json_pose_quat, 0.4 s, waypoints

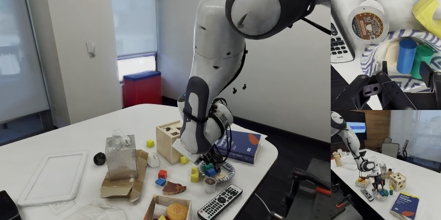R 494 -155 64, -13 -35 -93, 94 -33 0, 51. Camera 154 534 599, 60 -71 -36, -77 -64 -2
{"arm": {"position": [0.494, -0.155, 0.064], "rotation": [0.108, 0.801, 0.567, -0.156], "gripper": 0.051}}

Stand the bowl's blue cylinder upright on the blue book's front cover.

{"arm": {"position": [0.488, -0.156, 0.051], "rotation": [0.110, 0.800, 0.569, -0.156], "gripper": 0.052}}
